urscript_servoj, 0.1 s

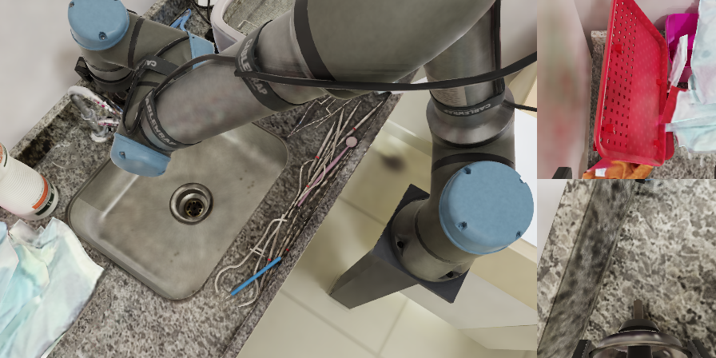R joints -67 -118 -108 -27 79 92, 660 -226 154, 32 -10 -94, -90 -34 -27, 63. L joints -45 -53 -111 -85 71 41, 372 364 538, 50 0 -87, 0 -100 0, 88. Camera 157 4 874, 20 -30 -93, -83 -55 0
servoj([-1.1693, -2.0594, -1.8915, -0.4772, 1.3782, 1.6038]) # right
rq_move(71) # right
servoj([-0.7845, -0.9201, -1.9357, -1.4776, 1.2384, 0.7119]) # left
rq_move(0) # left

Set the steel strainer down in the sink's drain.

servoj([-1.1666, -2.0244, -1.9029, -0.4975, 1.3769, 1.6062]) # right
rq_move(127) # right
